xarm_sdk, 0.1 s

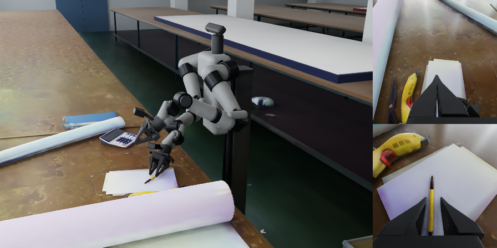R 462 338 23, 57 48 -67, 63 -78 -2, 30. L 540 392 202, 76 -10 -64, -14 -99 0, 0. Base. Camera 849 1864 823, -31 -89 -34, -94 33 0
right.set_servo_cartesian([461.8, 338.4, 23.3, -178.4, -48.3, 37.6])
right.set_gripper_position(286)
left.set_servo_cartesian([540.4, 391.7, 201.7, -180.0, -50.3, -7.8])
left.set_gripper_position(0)
base.move(0.0, 0.0, 0.0)

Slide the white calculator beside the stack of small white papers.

right.set_servo_cartesian([465.5, 331.3, 57.0, -177.8, -49.4, 40.7])
right.set_gripper_position(299)
left.set_servo_cartesian([541.2, 390.4, 202.2, -179.6, -50.4, -8.7])
base.move(-0.2, 0.2, 0.0)
